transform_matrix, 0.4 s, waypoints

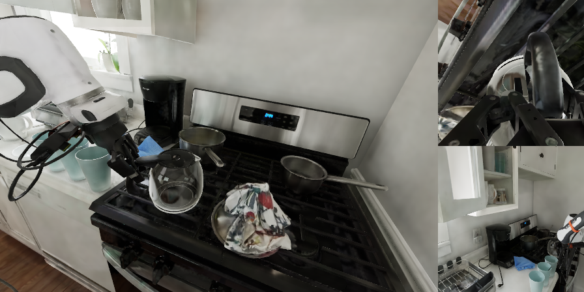R 401 -230 132, 31 -30 -90, 70 72 0, 44. Camera 149 -575 423, 81 40 -44, 49 -87 11
matrix: -0.646 0.697 0.312 0.401 0.630 0.717 -0.298 -0.230 -0.432 0.004 -0.902 0.132; gripper: 0.044

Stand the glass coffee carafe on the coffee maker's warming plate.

matrix: -0.647 0.698 0.308 0.413 0.631 0.716 -0.298 -0.242 -0.429 0.001 -0.903 0.110
